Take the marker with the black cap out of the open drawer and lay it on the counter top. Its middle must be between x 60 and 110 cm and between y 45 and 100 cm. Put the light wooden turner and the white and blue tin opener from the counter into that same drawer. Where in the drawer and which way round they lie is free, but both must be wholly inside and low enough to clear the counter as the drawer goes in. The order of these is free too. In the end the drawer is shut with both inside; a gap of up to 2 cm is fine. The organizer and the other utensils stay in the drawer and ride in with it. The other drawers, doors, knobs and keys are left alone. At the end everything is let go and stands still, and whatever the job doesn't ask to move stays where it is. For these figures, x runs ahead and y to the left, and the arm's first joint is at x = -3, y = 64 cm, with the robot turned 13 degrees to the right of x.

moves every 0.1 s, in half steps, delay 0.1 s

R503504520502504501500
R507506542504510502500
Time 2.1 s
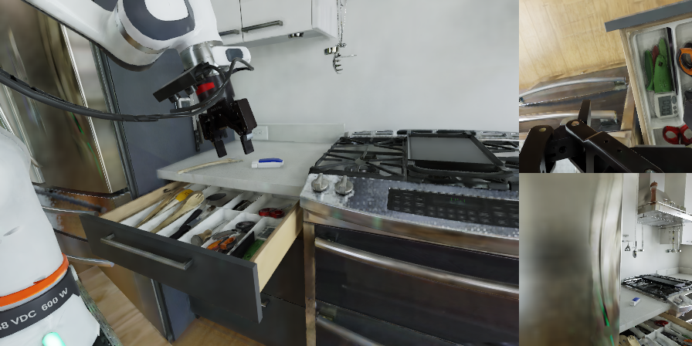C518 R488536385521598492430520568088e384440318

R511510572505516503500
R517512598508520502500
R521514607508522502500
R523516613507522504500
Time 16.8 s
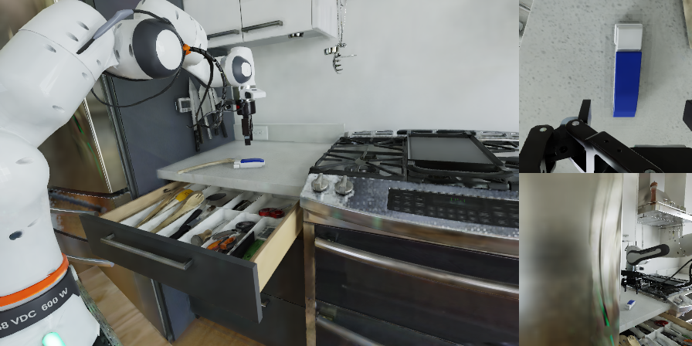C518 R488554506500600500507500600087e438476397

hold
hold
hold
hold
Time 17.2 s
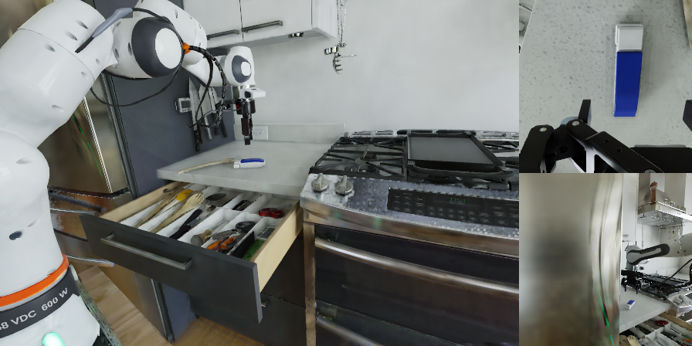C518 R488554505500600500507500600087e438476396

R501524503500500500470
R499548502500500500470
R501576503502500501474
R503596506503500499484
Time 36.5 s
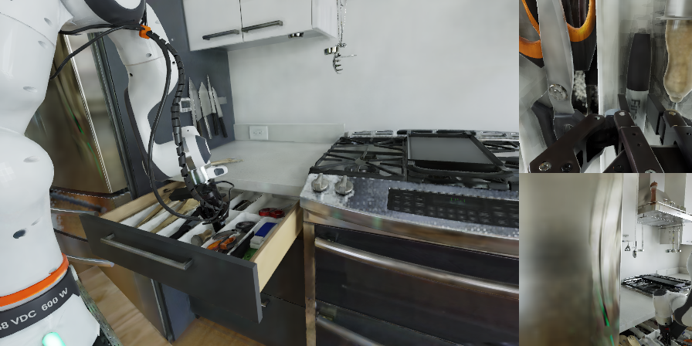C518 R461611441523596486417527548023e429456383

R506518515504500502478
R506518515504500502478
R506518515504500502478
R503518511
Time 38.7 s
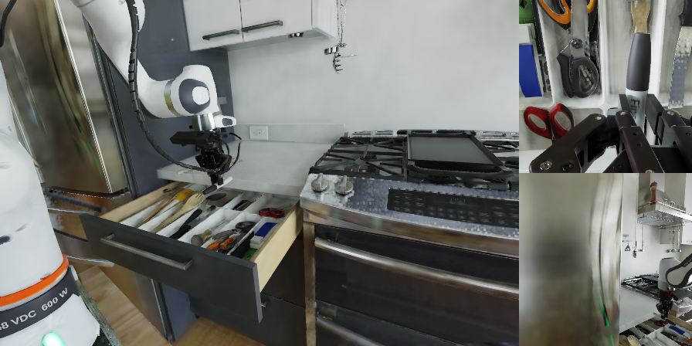C518 R462570447504600500415503552022e417440358

R488476489498496508490
R488488489499496506490
R488490489499496506490
R488490489499496506490
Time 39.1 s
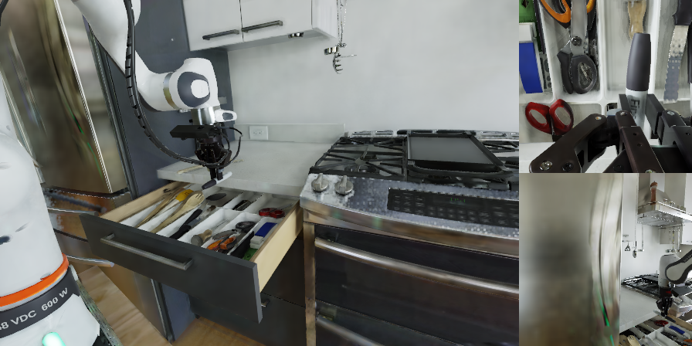C518 R462567447502600501414501552022e416439356

R488490489497496505490
R492490489
R495490493
R497492496
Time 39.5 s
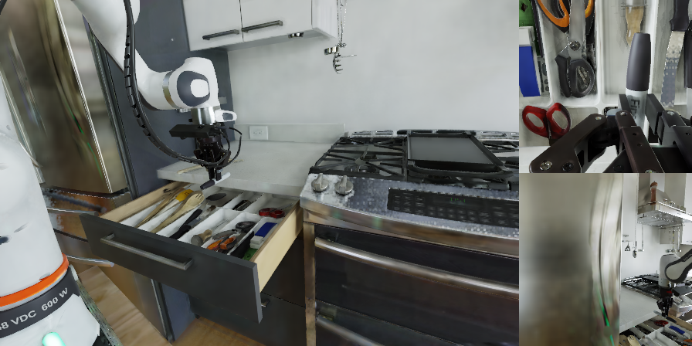C518 R461567446500600500414500550022e415439356

R499496497
hold
hold
hold
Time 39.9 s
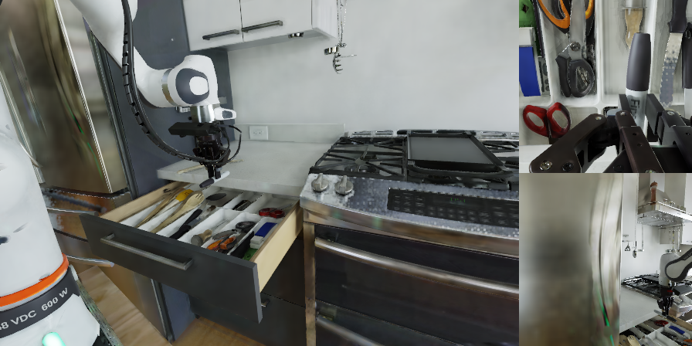C518 R461566446500600500413500550022e415439355

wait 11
R509500521
R517498539
R529494568
R538492589500498500490
R541494593
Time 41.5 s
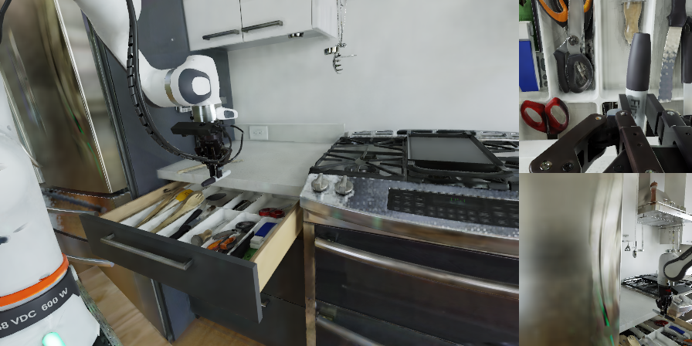C518 R462565450499600501413499550022e417439357

R542496598
R545498602
R545498602496498498490
R545498605
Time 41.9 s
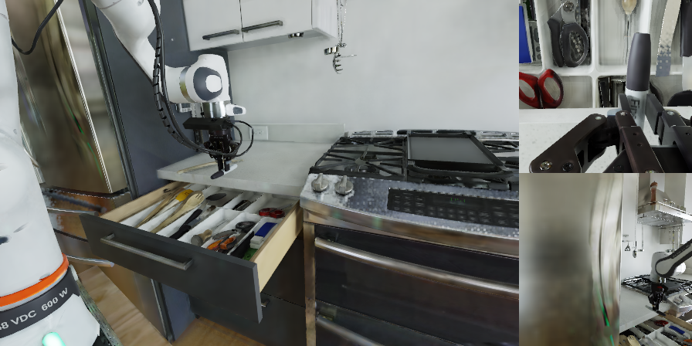C518 R468564462498600502412498548022e423443364

R547496606
R548496604
R549496606496500495490
R552496606496500495490
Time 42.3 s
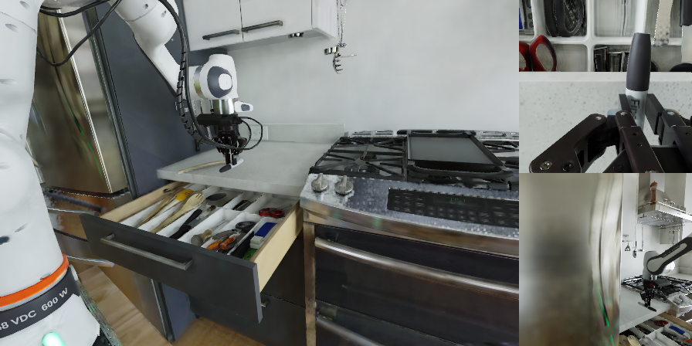C518 R473563475498600502412497547022e430449373

R551498603496500495490
R552512601496502495490
R550524596496502495490
R546532587494502494490
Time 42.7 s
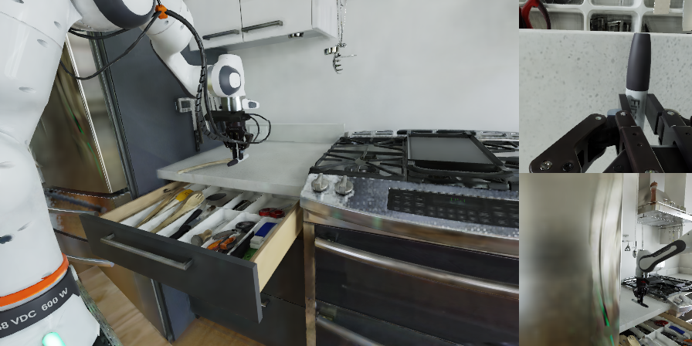C518 R478562488497600502411497546022e435457381

R539530567494502494490
R530534549494502494490
R523534533497504494490
R520532522497504494490
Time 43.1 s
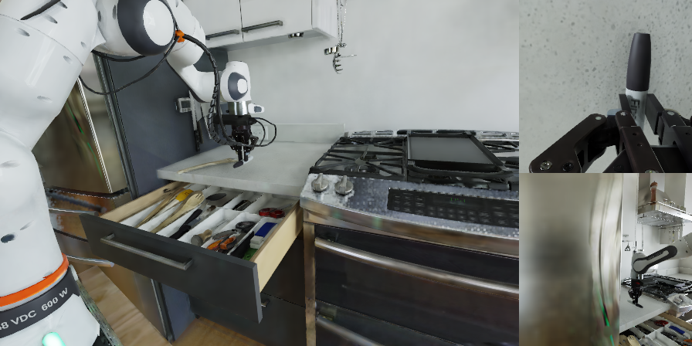C518 R481567496496600501411496545022e439466388

R518526517498504492490
R516518516498504492490
R515516515498502492490
R515516515499502490490
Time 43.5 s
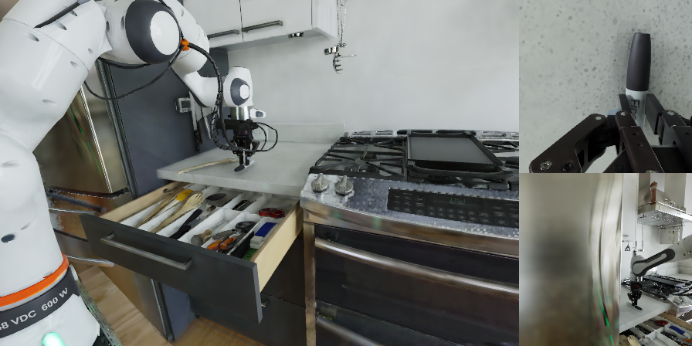C518 R482571497496600501411496545022e440469390

R516520513499502490490
R514518512499504490490
R515522510498504492490
R515526510498504492490
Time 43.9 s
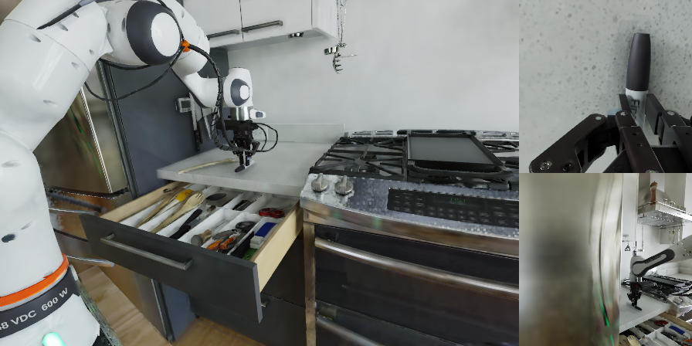C518 R482572497496600501411496545022e440470391

R515526510498502492490
R515524510498502492490
R513524509498502492520
R513524509498502492520
R513524509498502492520
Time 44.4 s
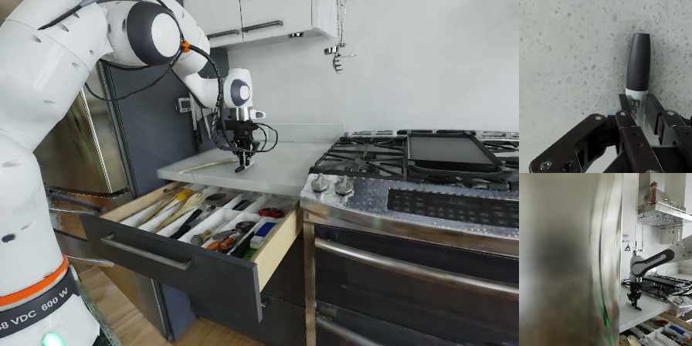C518 R482573497496600500411496545029e440471391

R515520510500502491512
R513508514502504492500
R509498512503502495500
R505490507
